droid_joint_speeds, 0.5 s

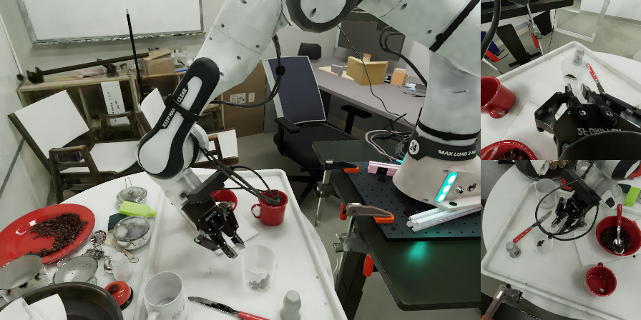R joints -6 63 2 -88 22 104 17, 463 68 82, -64 43 -64, 56 83 0, 27. Camera 469 560 626, -3 -86 -51, -100 4 0

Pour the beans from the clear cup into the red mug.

[-0.02, -0.30, -0.02, -0.23, -0.01, -0.07, 0.00, 1.00]
